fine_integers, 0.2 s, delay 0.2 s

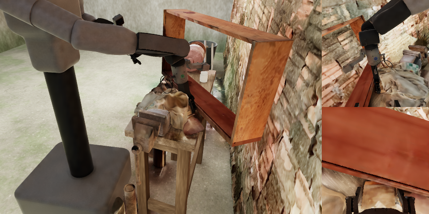R 573 -12 24, 18 17 -97, 71 -71 0, 70. L 363 118 189, 76 -60 -24, -64 -66 -40, 70. Camera 621 -882 516, -16 85 -50, 98 18 0
57329,-1225,2381,-28004,-11597,-3517,7040,36266,11814,18924,20298,-12190,18308,7040

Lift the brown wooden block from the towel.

57248,-1148,2088,-28012,-11586,-3495,4510,36256,11801,18923,20302,-12173,18306,7040
